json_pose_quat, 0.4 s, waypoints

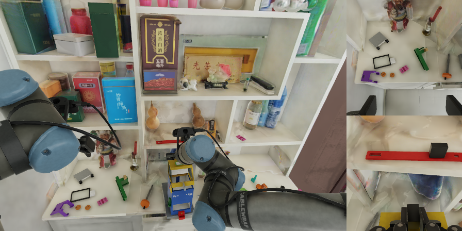R 509 14 266, 70 8 -71, 11 -99 0, 17. L 370 363 413, 46 -1 -89, -1 -100 1, 87. Camera -95 108 817, 86 -9 -50, -8 -100 3
{"right": {"position": [0.509, 0.014, 0.266], "rotation": [0.023, -0.923, -0.051, -0.381], "gripper": 0.017}, "left": {"position": [0.370, 0.363, 0.413], "rotation": [0.004, 0.972, -0.004, 0.234], "gripper": 0.087}}

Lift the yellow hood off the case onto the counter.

{"right": {"position": [0.515, 0.014, 0.267], "rotation": [0.019, -0.934, -0.052, -0.353], "gripper": 0.000}}
